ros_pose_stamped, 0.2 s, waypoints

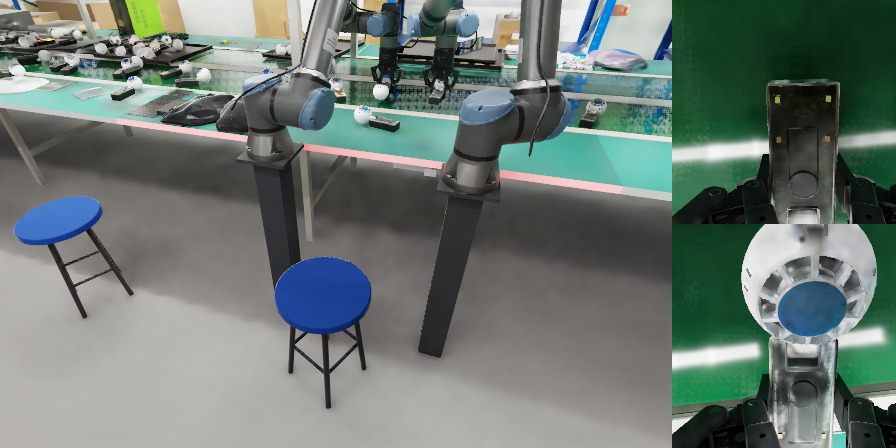R 549 -152 820, 0 0 -100, -11 -99 0, 44. L 650 76 791, 0 0 -100, -7 -100 0, 44. Camera -962 -248 1304, 75 26 -61, 32 -95 -2
right_pose: {position: {x: 0.5490, y: -0.1519, z: 0.8198}, orientation: {x: 0.998, y: -0.056, z: -0.002, w: 0.000}}
right_gripper: {position: 0.0438}
left_pose: {position: {x: 0.6496, y: 0.0761, z: 0.7908}, orientation: {x: -0.999, y: 0.033, z: 0.002, w: 0.001}}
left_gripper: {position: 0.0440}

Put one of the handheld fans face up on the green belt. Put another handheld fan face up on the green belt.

right_pose: {position: {x: 0.6131, y: -0.1759, z: 0.7937}, orientation: {x: 0.998, y: -0.057, z: -0.003, w: 0.001}}
right_gripper: {position: 0.0036}
left_pose: {position: {x: 0.6496, y: 0.0761, z: 0.7909}, orientation: {x: -0.999, y: 0.033, z: 0.002, w: 0.001}}
left_gripper: {position: 0.0036}
